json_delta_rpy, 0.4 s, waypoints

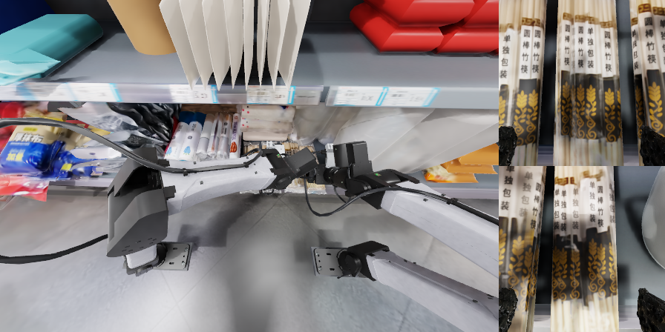R 295 -258 255, 57 0 -82, 1 -100 0, 86. L 298 -70 259, 59 -1 -81, -1 -100 1, 85. Camera 36 5 740, 50 2 -87, 3 -100 0

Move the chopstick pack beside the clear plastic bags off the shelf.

{"right": {"position": {"x": -0.2, "y": 0.1, "z": -0.1}, "rotation": {"roll": 0.1, "pitch": 0.2, "yaw": 0.1}, "grip": 0.90}, "left": {"position": {"x": -1.9, "y": -4.1, "z": -6.0}, "rotation": {"roll": 1.7, "pitch": 0.3, "yaw": 0.3}}}
